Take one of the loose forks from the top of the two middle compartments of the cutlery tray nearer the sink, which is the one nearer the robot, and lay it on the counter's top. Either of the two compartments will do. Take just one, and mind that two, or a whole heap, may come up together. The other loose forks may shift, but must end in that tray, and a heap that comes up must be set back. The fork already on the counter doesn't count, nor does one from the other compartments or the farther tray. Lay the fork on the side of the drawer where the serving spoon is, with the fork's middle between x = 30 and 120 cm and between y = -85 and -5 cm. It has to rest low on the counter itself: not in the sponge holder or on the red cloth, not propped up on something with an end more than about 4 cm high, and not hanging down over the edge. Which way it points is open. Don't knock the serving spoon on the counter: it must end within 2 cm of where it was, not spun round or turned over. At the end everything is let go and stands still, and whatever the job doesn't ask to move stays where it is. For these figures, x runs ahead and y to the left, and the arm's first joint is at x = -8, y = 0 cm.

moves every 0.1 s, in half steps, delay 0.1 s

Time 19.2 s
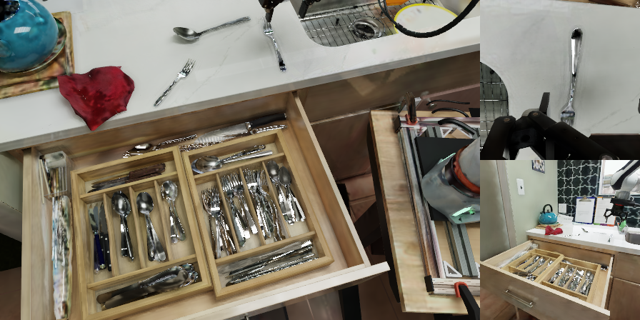C563 R525651421487599495407486467088e621555347

hold
hold
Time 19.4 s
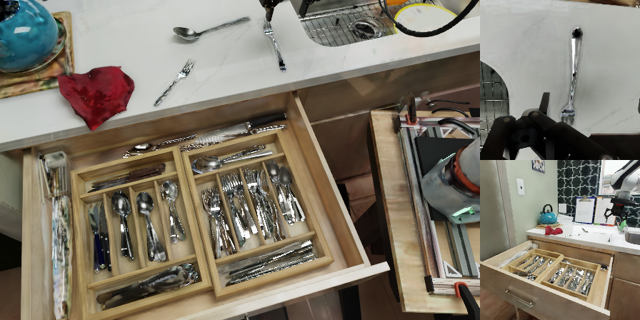C563 R525650421487599495406486467088e621555347

hold
hold
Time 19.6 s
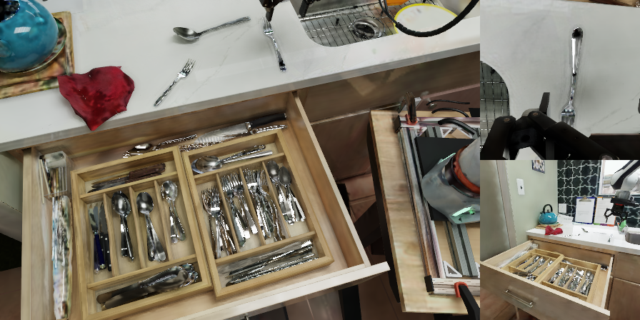C563 R525650421487599495406486467088e621555347

hold
hold
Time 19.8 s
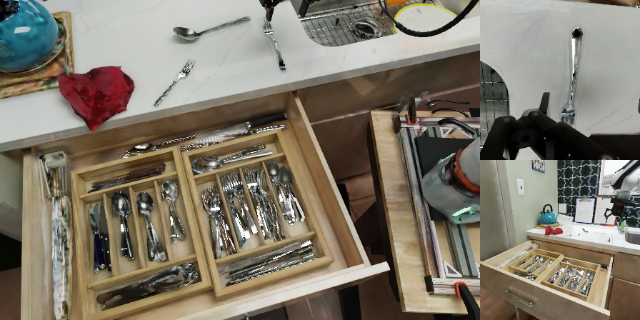C563 R525650421487599495406486467088e621555347

hold
hold
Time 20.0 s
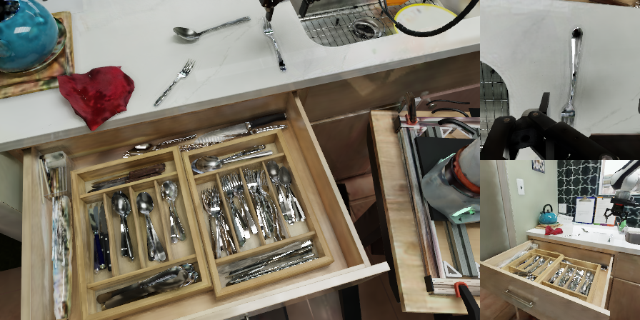C563 R525650421487599495406486467088e621555347

hold
hold
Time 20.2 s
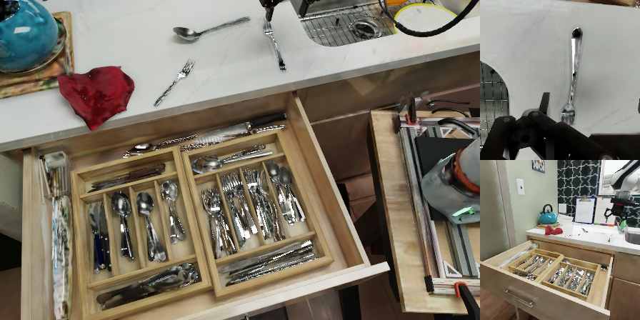C563 R525650421487599495406486467088e621555347

hold
hold
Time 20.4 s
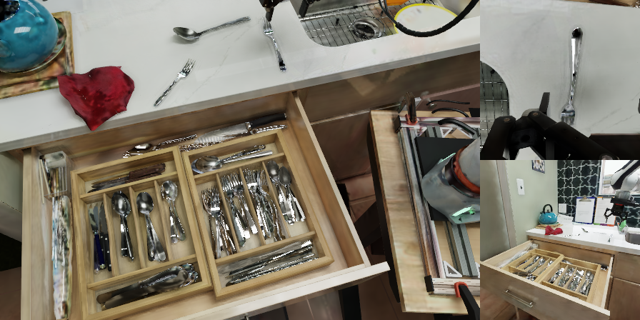C563 R525650421487599495406486467088e621555347

done
